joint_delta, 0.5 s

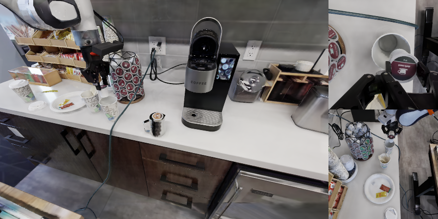R joints -21 3 5 -127 -2 129 -104, 505 -153 200, -3 -2 -100, -100 3 3, 44. Camera 68 -581 473, 76 24 -60, 29 -96 -1

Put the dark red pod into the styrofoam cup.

R496529499499520541471490
